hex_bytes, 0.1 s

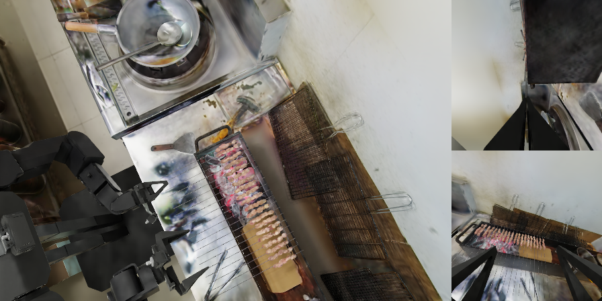R -83 755 -129, 85 33 41, 51 -29 -81, 99. L -223 1034 49, 90 0 44, -3 100 4, 1. Camera 1289, -1 99 16, 100 1 0

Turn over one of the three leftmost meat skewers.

80080080080080080001B7E476080780F7F57FDFFF
